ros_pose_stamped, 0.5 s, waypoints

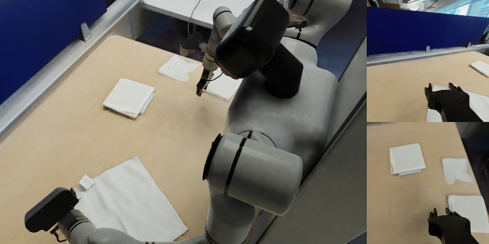R 270 -292 60, 17 -1 -99, -11 -99 -1, 37. L 423 319 135, 79 -23 -57, -27 -96 1, 64. Camera -9 432 878, 27 -54 -80, -90 -44 0
right_pose: {position: {x: 0.2697, y: -0.2921, z: 0.0604}, orientation: {x: 0.995, y: -0.057, z: 0.086, w: 0.000}}
right_gripper: {position: 0.0366}
left_pose: {position: {x: 0.4230, y: 0.3187, z: 0.1354}, orientation: {x: 0.878, y: -0.116, z: 0.459, w: 0.068}}
left_gripper: {position: 0.0642}

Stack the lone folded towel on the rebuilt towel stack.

right_pose: {position: {x: 0.2202, y: -0.3362, z: 0.0212}, orientation: {x: 0.995, y: -0.063, z: 0.081, w: 0.005}}
right_gripper: {position: 0.0368}
